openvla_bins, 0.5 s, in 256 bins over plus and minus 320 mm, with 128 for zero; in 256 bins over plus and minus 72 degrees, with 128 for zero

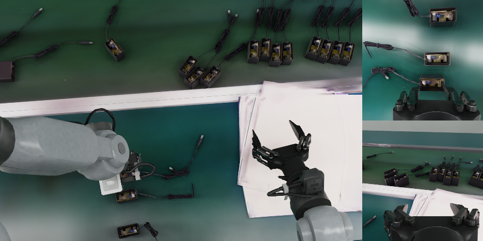R 211 15 1180, -21 -64 74, 97 -25 6, 89. L -133 119 1223, 8 23 97, -97 23 3, 50. Camera 1252, 0 -24 -97

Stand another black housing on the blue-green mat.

128 128 128 128 128 128 255 128 128 128 127 128 128 189
